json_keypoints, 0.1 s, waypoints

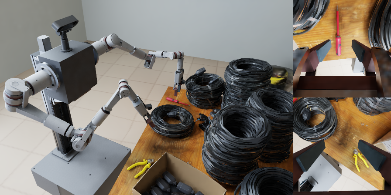R 601 25 218, 34 33 -88, 69 -72 -1, 77. L 545 540 104, -1 -1 -100, 2 -100 1, 53. Base. Camera 1107 -939 1133, -40 72 -56, 87 49 0
{"right": {"points": [560.8, -14.8, 324.1, 567.7, 60.0, 218.7, 634.7, -9.8, 218.0]}, "left": {"points": [546.6, 541.3, 224.5, 546.1, 503.7, 104.8, 544.3, 577.0, 104.2]}, "base": [0.0, 0.0, 0.000]}

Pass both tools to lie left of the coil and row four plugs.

{"right": {"points": [560.9, -14.2, 324.9, 567.8, 60.4, 219.3, 635.1, -10.4, 218.8]}, "left": {"points": [554.6, 531.7, 276.8, 555.5, 495.2, 156.8, 554.6, 568.3, 156.8]}, "base": [0.0, 0.0, -0.001]}
